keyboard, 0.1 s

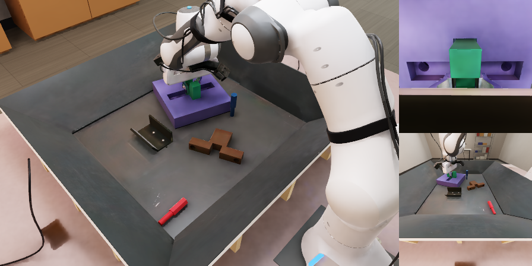R -28 742 944, 0 100 0, 91 0 42, 30. Camera 803, 0 72 70, 100 0 0

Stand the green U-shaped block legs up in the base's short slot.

> f2 x30
